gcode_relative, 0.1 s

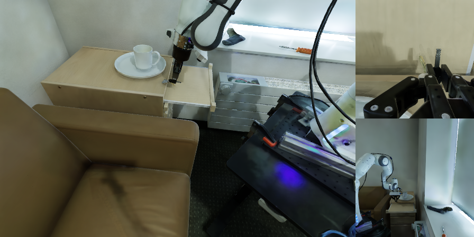R 592 151 65, 12 10 -99, -63 78 0, 16. Camera 106 624 519, 47 -50 -72, -68 -73 6

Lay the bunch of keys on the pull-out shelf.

G91 G1 X-8.2 Y-9.8 Z-8.7 A0.0 B0.0 C0.0 S0.4
